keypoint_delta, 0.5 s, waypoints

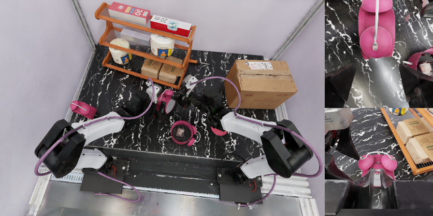R 66 712 427, -80 20 57, 58 1 81, 9. L -14 790 396, 57 58 59, 79 -19 -58, 85. Camera 882, 1 89 45, 100 -1 0

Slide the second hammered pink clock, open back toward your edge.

R495498505504493508494492493 L515515514505495500498496505
